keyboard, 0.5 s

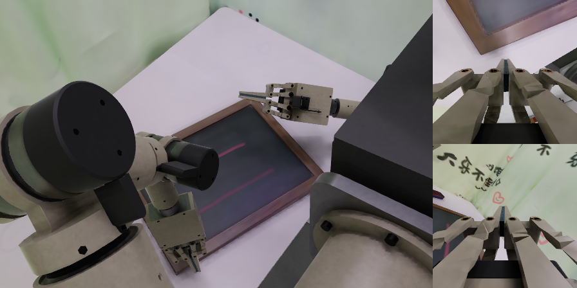R 64 678 591, -97 -22 -2, 13 -63 76, 0. L -41 805 273, 20 96 -20, 96 -15 23, 0. Camera 861, 0 82 57, 100 0 0

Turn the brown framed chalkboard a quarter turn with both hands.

L> d14 r2 w5 k2 q12 j2
